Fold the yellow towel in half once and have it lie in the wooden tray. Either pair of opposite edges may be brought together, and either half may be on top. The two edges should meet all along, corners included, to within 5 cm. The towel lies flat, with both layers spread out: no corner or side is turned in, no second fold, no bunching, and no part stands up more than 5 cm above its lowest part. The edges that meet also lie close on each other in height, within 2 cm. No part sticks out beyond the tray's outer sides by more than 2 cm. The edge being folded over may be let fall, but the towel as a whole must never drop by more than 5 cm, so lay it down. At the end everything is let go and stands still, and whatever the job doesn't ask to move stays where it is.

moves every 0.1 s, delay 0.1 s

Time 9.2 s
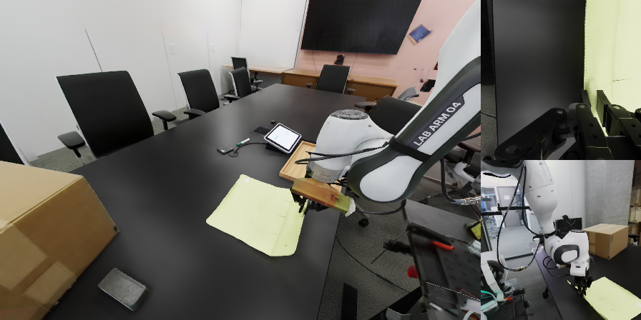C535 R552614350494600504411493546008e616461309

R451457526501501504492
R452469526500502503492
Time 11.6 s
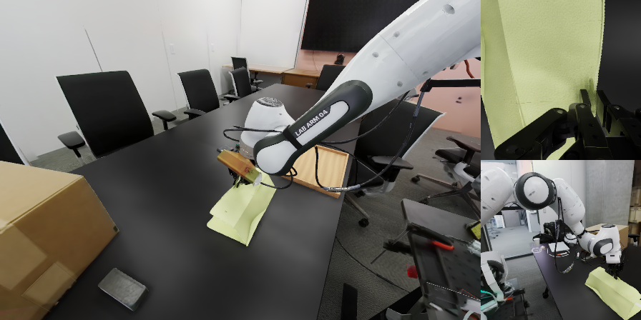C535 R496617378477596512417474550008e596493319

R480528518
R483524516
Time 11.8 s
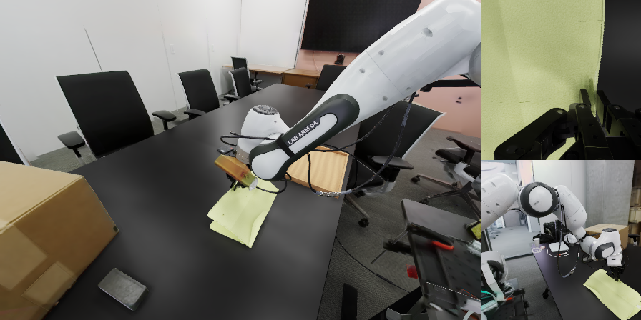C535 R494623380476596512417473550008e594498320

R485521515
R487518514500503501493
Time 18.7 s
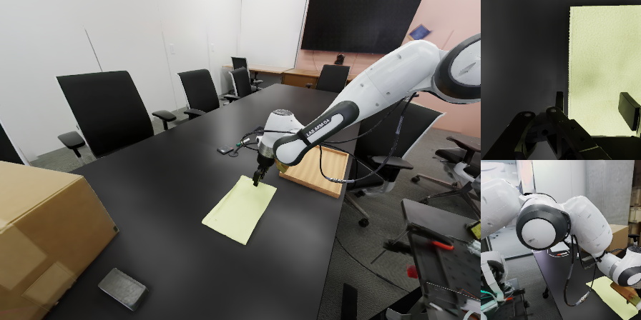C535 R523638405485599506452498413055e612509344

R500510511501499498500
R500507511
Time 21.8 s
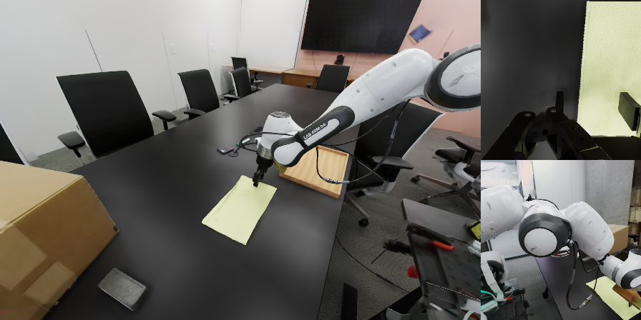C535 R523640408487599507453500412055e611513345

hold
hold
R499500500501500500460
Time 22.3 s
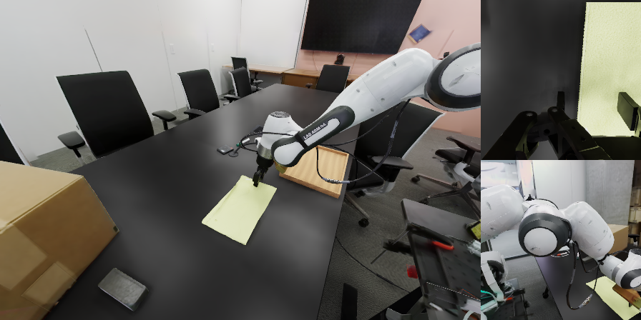C535 R523640408487599507453500412048e611513345

R498499501500500500460
R499499501500500500465
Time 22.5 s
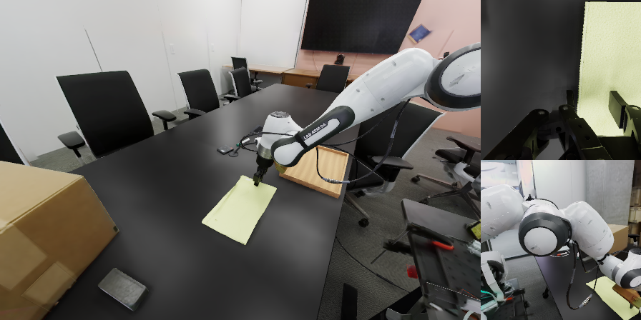C535 R523640408487599507453500412031e611513344

R500500501500500500473
R500500501500500500481
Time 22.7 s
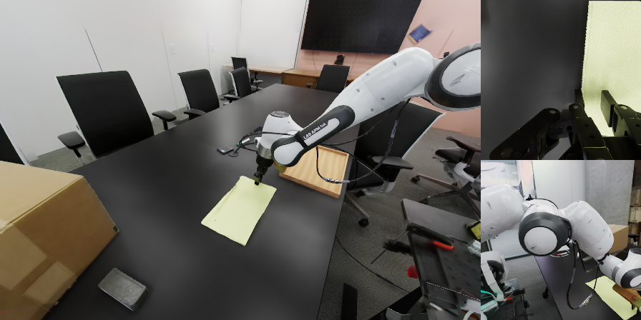C535 R523640408487599507453500412010e611513344

R499500500500500500490
R499501500500500500492
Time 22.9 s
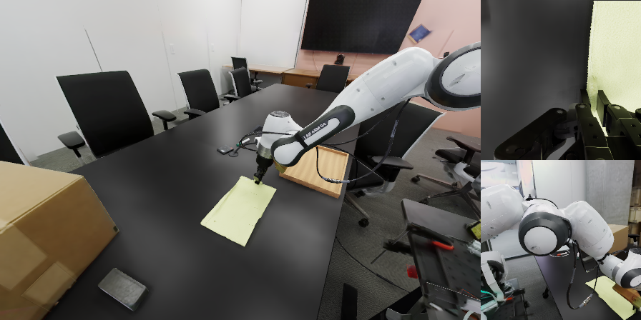C535 R523640408487599507453500412008e611513344

R500501500500500500492
R511482498500500501492
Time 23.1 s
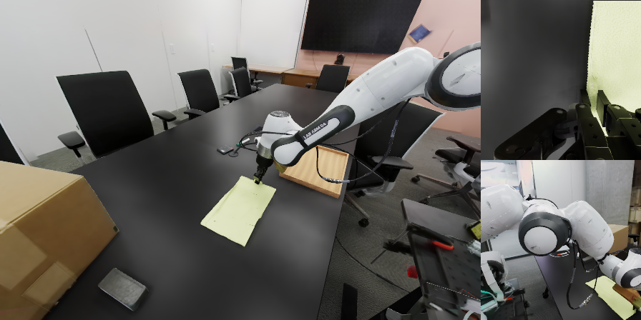C535 R523640408487599507453500412008e611513344

R522462497
R536446496
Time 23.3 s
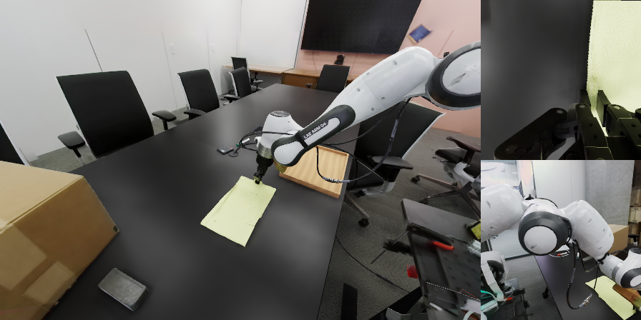C535 R523639408486599508453500412008e612511344

R546435494500501501492
R557436489500502501492
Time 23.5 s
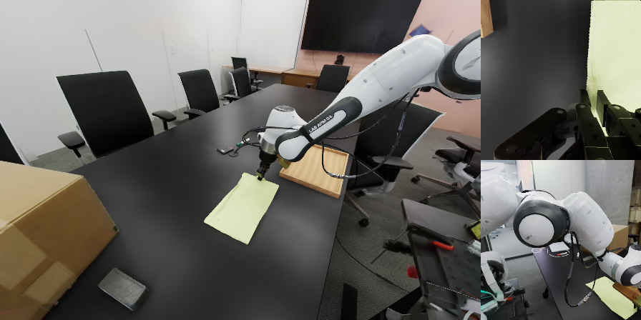C535 R527632410486599509452501412008e614504345

R563441483
R562455480499501502492
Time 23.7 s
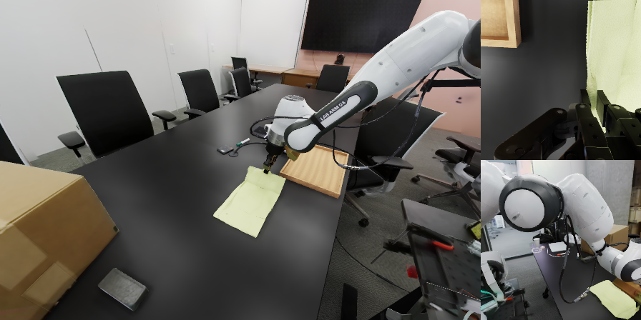C535 R536621411486599510451502413008e621492344

R559465478
R554473479499500503493
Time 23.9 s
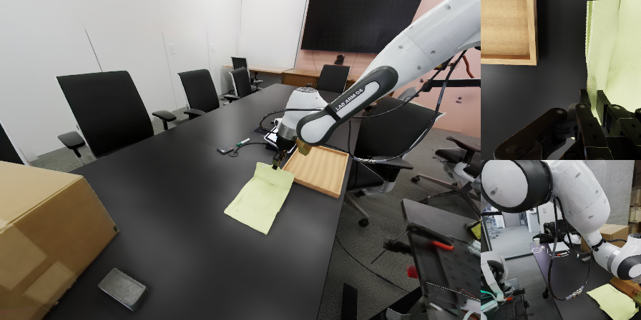C535 R546616409487599510449502414008e626484342

R538480482499499503492
R535481484499499503492
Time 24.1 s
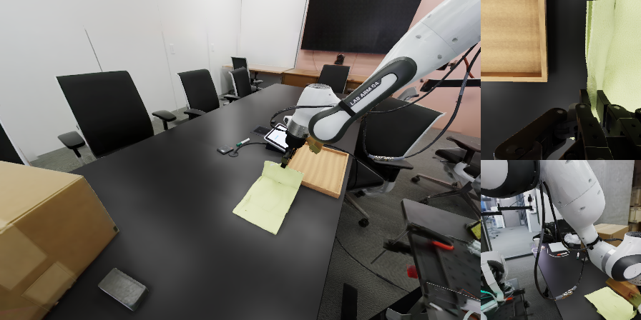C535 R552614408486599511448502415008e629479341

R534480486499499503492
R538478488500499504492
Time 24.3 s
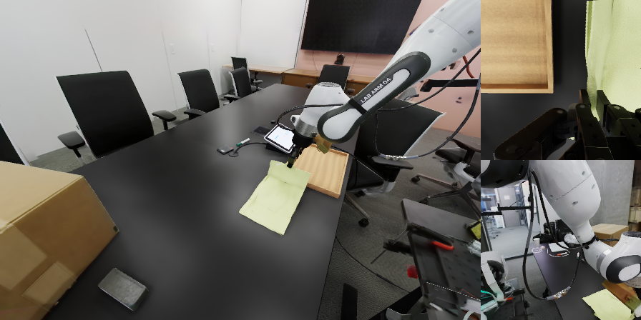C535 R558613406486599511447502415008e633475340

R530480491500498503493
R533480495500498503493
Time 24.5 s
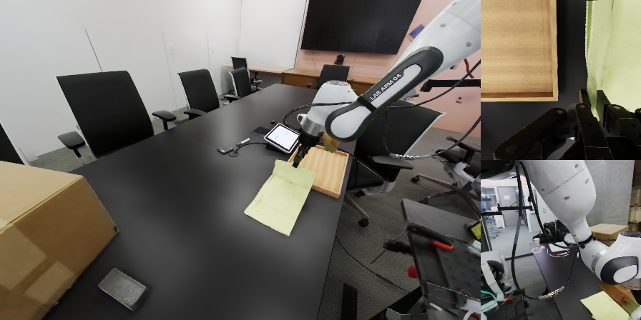C535 R565611405486598511446501416008e637471338

R534480499500498504493
R535481501501499504493
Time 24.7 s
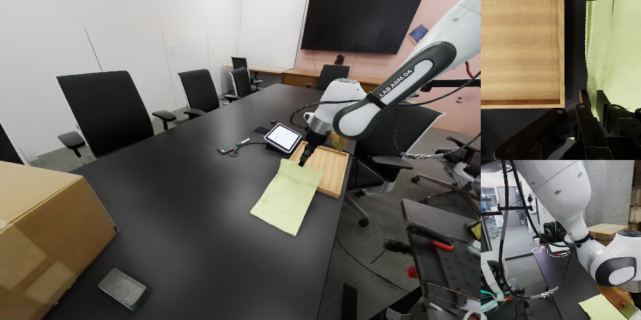C535 R569609405486598511446501416008e639469337

R537483510501499504493
R536486516501498503493
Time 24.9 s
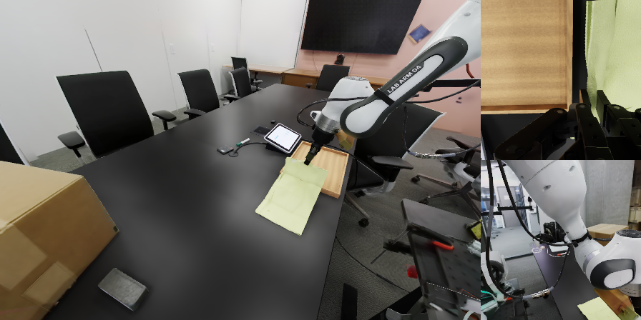C535 R576608406485598511445501416008e643467337

R531488519501497503493
R526491526501497503493
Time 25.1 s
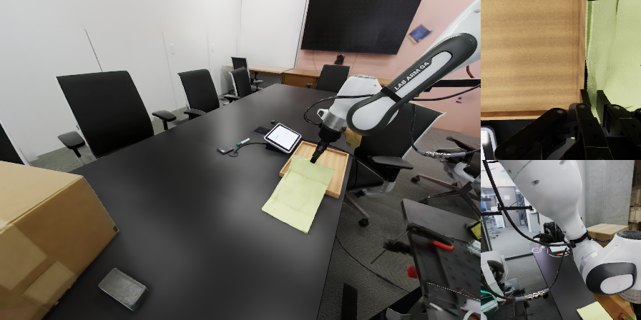C535 R582607408485598511445501417008e646466336

R522495532500497503493
R519497537500497503493
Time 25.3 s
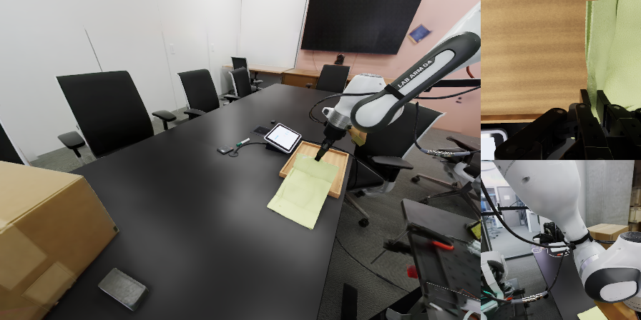C535 R590606412485598512445502417008e650465337

R509497531500497503493
R507501535499497503493
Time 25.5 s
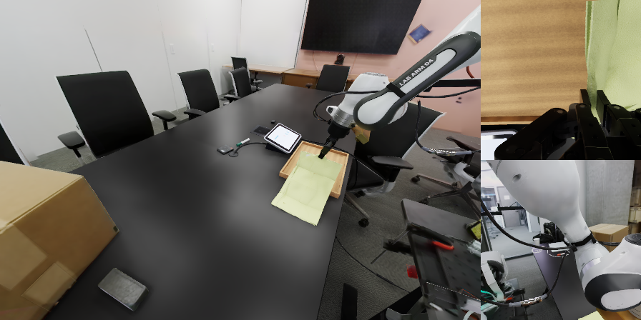C535 R593605416485598513444502417008e651466337

R507504539498497503493
R510506545498497503493
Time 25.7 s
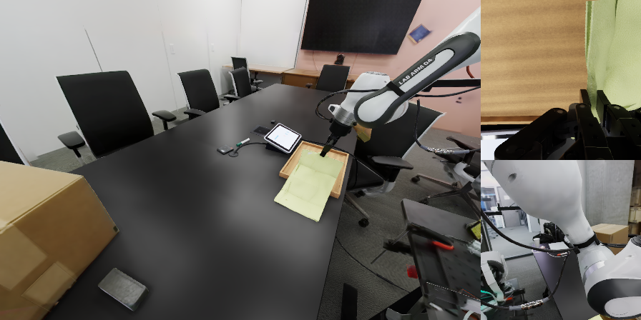C535 R596605419485598513444503417008e653467338

R507505540498497503493
R508507542498497503493
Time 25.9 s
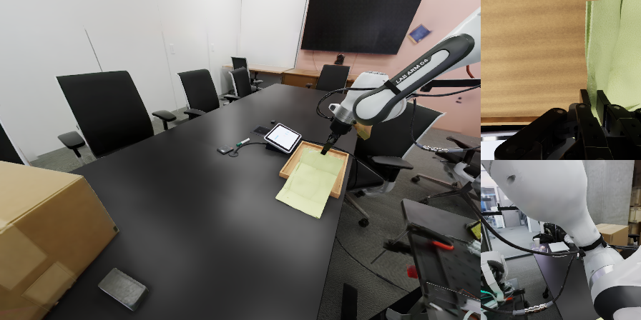C535 R599606424485598513444503417008e654468340

R509507544499497503492
R512507548499497503493
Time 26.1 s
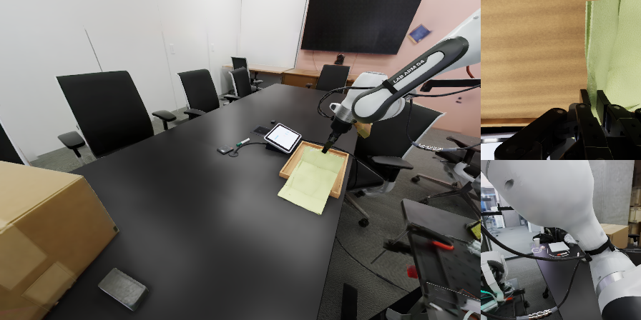C535 R602607429485598513444503417008e656471342

R509506542499497503493
R511507543499498503493
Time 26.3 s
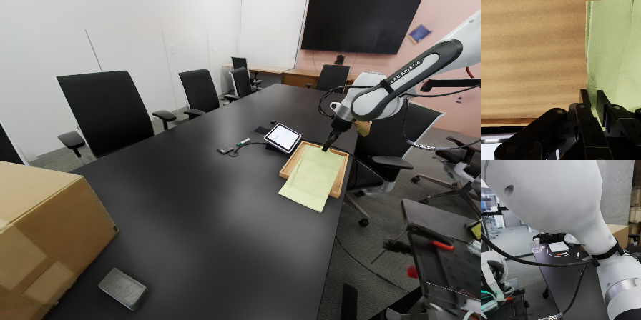C535 R605607434485598513444503417008e657473344

R512508545498498503493
R514509549498497503493
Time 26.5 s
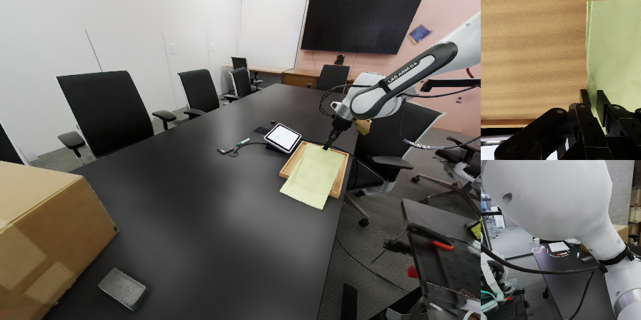C535 R608608439485598513444503417008e658476346

R510507543499497504493
R510512544499497504493
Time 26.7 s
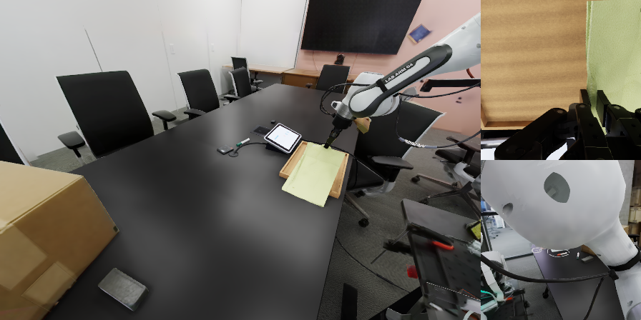C535 R611609444485598513444503417008e659479348

R511516544499498504493
R513519547499498504493
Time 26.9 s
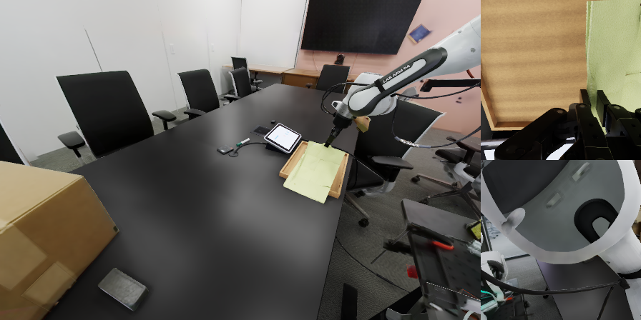C535 R614610448485598513444502417008e661482350

R509516539499498504493
R509520539499497504493
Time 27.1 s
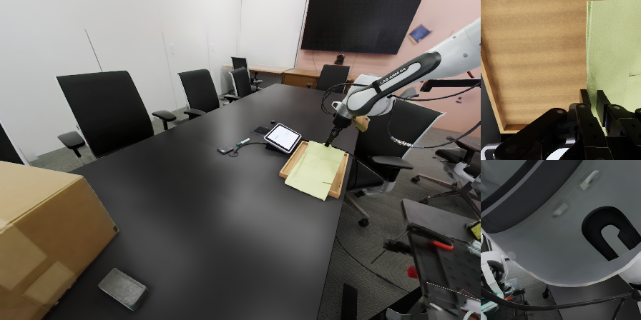C535 R617613453485598513444502417008e661486353

R510524539499497503493
R512528543499497503493
